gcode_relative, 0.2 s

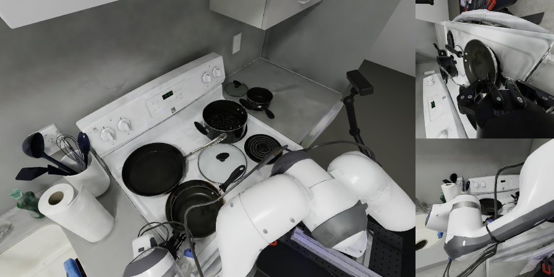R 447 398 40, 6 -73 -68, -6 68 -73, 33. Camera 258 527 832, 35 -53 -77, -83 -56 0

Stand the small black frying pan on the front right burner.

G91 G1 X-0.3 Y-0.4 Z0.4 A-0.1 B-0.2 C0.2 S30.2
